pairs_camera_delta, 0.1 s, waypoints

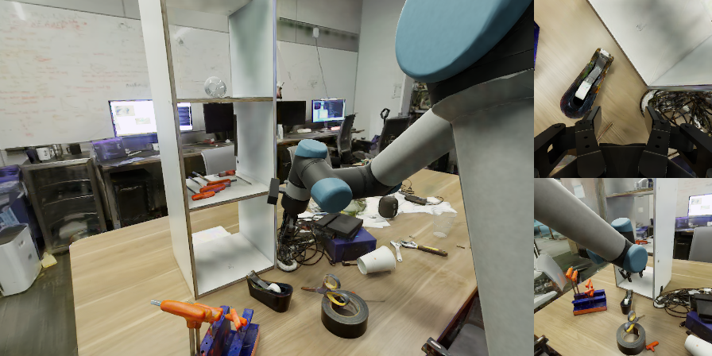R 53 168 790, -20 83 52, 9 -51 85, 50. Camera 613, -1 -96 -30

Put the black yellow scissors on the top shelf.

position x=+56 y=+35 z=-16 rotation rx=-12.1 ry=+22.4 rz=+2.7 grip=+1
